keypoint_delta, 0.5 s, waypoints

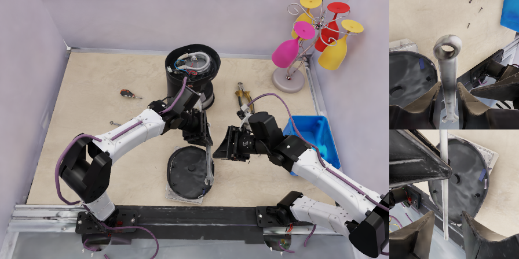R 121 793 327, -68 67 31, 73 67 15, 36. L 83 810 379, 63 77 12, 77 -63 -8, 17. Camera 956, 4 88 46, 100 -5 0

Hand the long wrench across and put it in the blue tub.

R486501510494486512498494515 L507476503500494510529474509
